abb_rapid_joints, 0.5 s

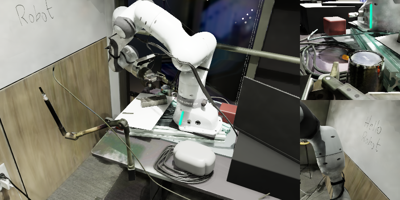R joints -8 65 -29 -94 5 68 -23, 225 -210 71, -91 42 -6, 42 91 1, 88. Camera -249 947 790, 36 -76 -55, -90 -43 0
MoveAbsJ [-7.8,65.0,-28.7,-93.6,5.4,68.3,-22.9], vmax, fine, tool0;
g_MoveTo 88.0;

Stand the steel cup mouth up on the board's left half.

MoveAbsJ [-6.6,64.6,-28.8,-99.5,5.2,71.4,-23.0], vmax, fine, tool0;
